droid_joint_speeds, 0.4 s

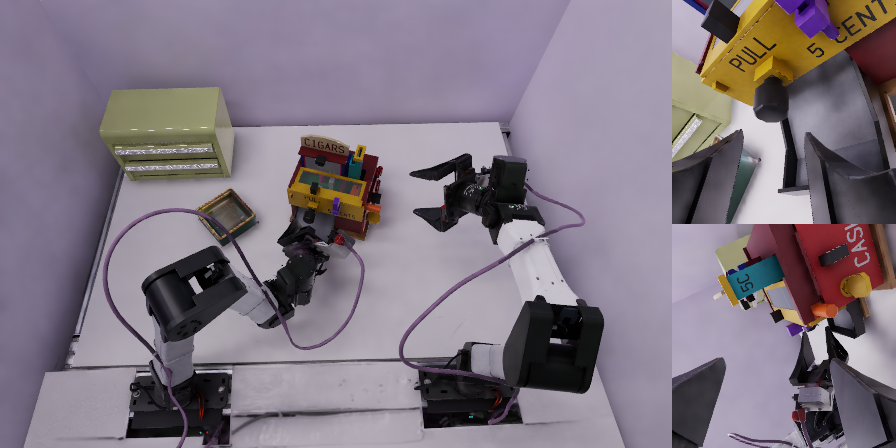R joints -8 76 55 -18 -41 72, 353 -212 224, 66 58 -48, -48 -17 -86, 87. L joints -56 111 36 67 -45 41, 341 42 101, 98 -19 -10, -20 -67 -72, 51. Camera -156 -6 958, 51 -3 -86, -4 -100 1

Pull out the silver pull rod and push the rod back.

[0.00, 0.00, 0.00, 0.00, 0.00, 0.00, 0.00, 0.06, 0.05, 0.08, -0.02, 0.07, 0.01, 0.42]
